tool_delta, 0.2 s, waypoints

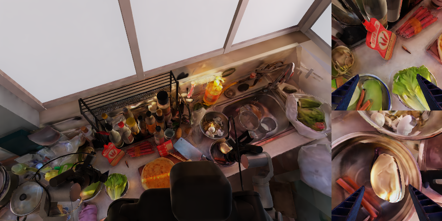R 380 1137 305, -18 88 45, 82 -11 56, 77. L -372 1000 177, 17 84 52, 94 2 -35, 103. Camera 1202, -1 89 46, 100 2 0

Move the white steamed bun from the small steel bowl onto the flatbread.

R499497513500500501499
